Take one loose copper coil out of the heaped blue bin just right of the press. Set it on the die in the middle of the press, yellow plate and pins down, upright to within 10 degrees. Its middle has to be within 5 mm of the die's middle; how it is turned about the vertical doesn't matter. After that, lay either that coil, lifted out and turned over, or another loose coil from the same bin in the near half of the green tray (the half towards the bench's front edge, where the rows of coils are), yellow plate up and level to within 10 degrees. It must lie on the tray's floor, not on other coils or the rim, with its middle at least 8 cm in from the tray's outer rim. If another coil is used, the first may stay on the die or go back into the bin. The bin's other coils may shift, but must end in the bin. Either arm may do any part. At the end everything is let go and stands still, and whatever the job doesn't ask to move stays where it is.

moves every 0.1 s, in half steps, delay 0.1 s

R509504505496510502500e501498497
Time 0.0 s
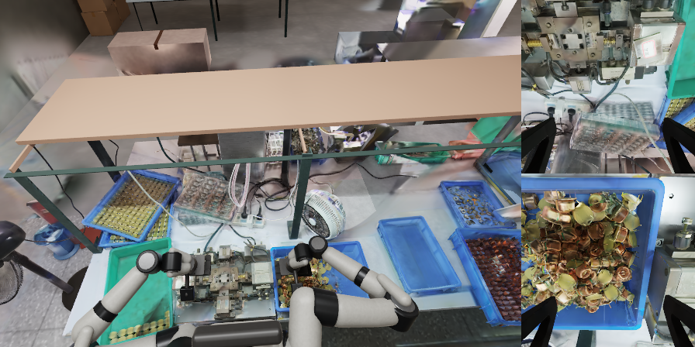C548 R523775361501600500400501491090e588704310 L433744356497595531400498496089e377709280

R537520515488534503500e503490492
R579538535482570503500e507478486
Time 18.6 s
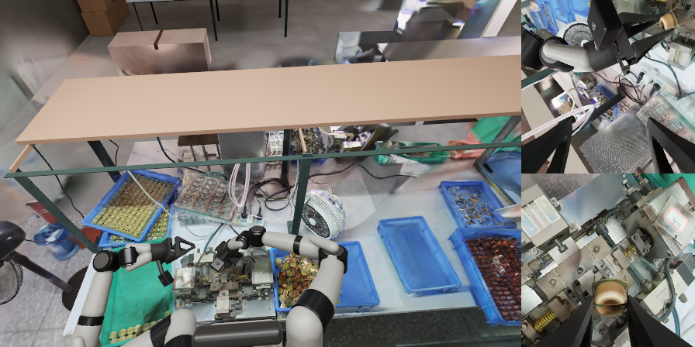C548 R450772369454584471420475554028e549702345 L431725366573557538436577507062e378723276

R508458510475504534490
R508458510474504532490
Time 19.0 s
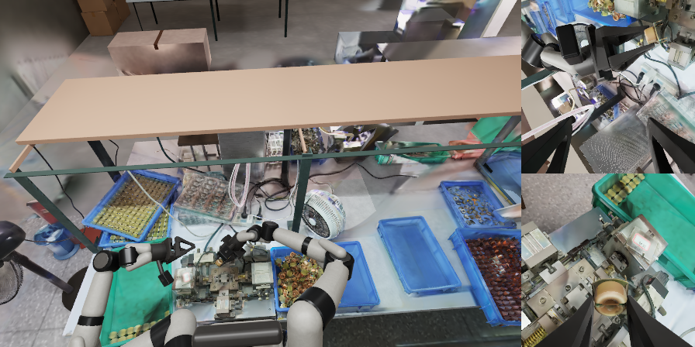C548 R450763371435564460428466561028e554707343 L431725366573557538436577507062e378723276

R502458506477502533490
R500458506477502533490
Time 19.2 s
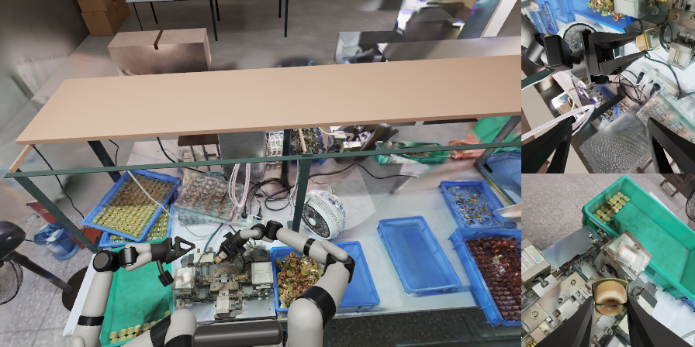C548 R450757372426550455435462565028e555711342 L431725366573557538436577507062e378723276

R497456503477502533490
R493456503475502534490
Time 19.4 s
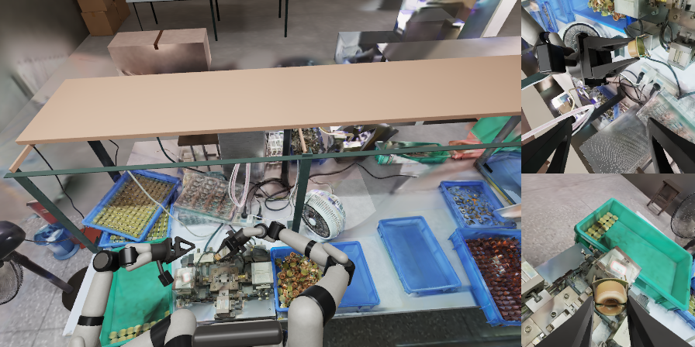C548 R450752373420537452440460569028e555715342 L431725366573557538436577507062e378723276

R489458500475502534490
R484454498478502535490
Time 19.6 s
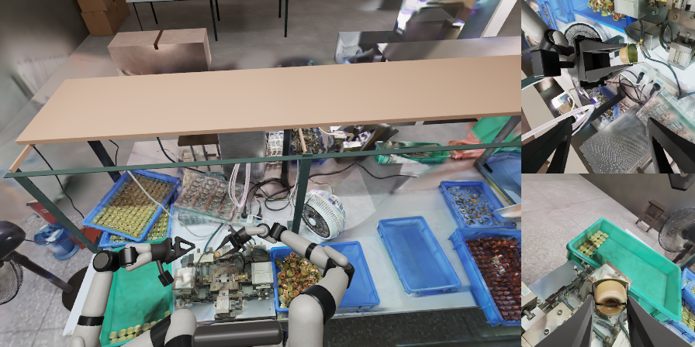C548 R449749373416523451445460574028e555719341 L431725366573557538436577507062e378723276

R481454495478500537490
R481454497478500537490
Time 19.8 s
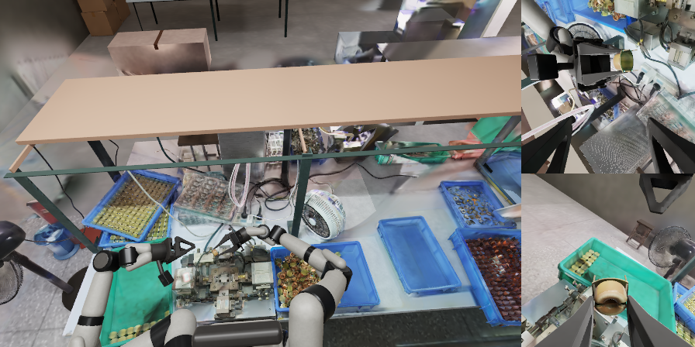C548 R448745373414513450449460576028e554722341 L431725366573557538436577507062e378723276

R478456494476502536490
R477458492478502535490
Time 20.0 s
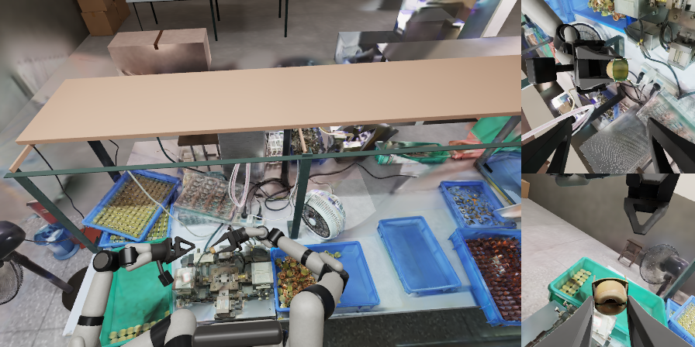C548 R445740372413495450456461581028e551728340 L431725366573557538436577507062e378723276

R475458491478502537490
R473456492478502537490
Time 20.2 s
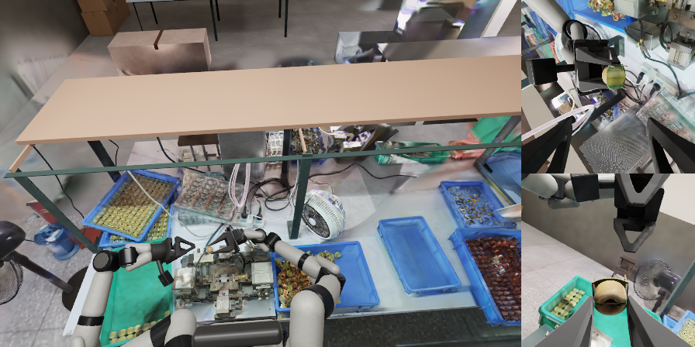C548 R442736371415481452461462584028e549732339 L431725366573557538436577507062e378723276

R472460490477502538490
R473460492477504538490
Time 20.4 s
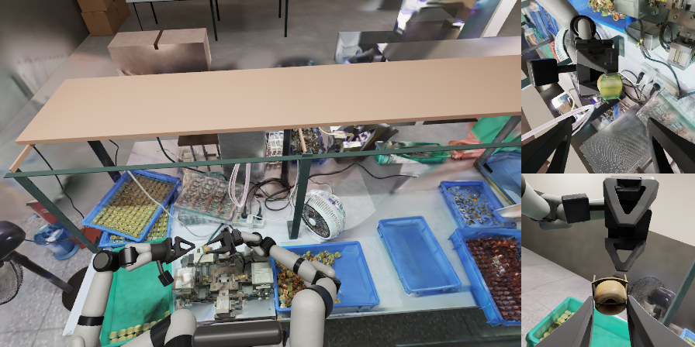C548 R440733370418467454466464587028e545737337 L431725366573557538436577507062e378723276

R472462490476504536490
R472464490478504535490
